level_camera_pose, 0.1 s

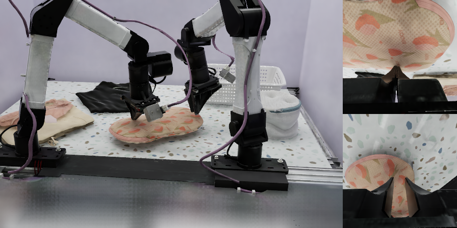R 86 469 1198, 23 97 7, 38 -2 -92, 26. L -111 479 1157, 2 99 14, -80 9 -59, 0. Camera 547, 0 37 93, 100 -1 0
R522617549523597507538498408026 L472620539502599514420509441000

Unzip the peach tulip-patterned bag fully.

R527616546527596505523498403027 L471623537499600510420505440000
